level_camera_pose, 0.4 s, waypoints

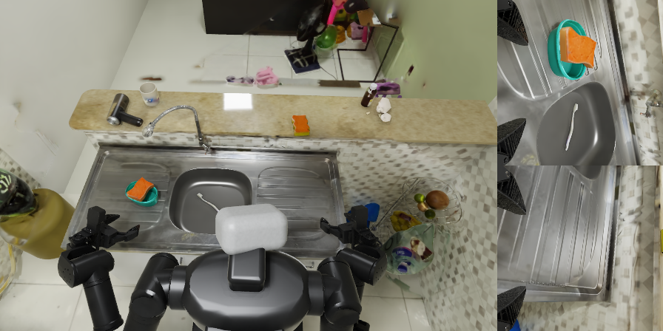R 340 1124 528, -21 60 77, 97 5 23, 92. L -464 1114 502, 33 63 70, 90 0 -43, 92. Camera 1349, 0 82 57, 100 0 0
R585781382479560577597505523092 L384778375533563570590500457092

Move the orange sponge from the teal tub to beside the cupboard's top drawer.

L373779404534575557586500449092
